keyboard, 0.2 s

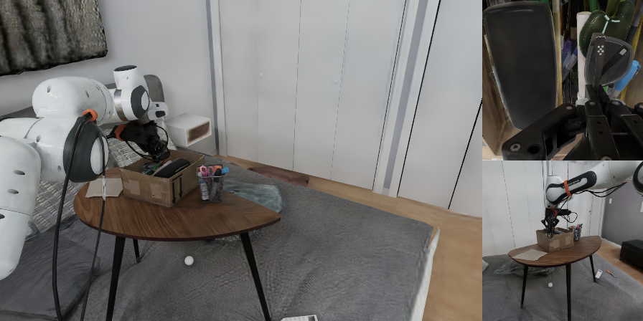R -308 474 1090, 11 96 24, -90 0 43, 5. Camera 584, 0 40 91, 100 1 0

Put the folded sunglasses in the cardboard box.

> a1 f3 w2 x5
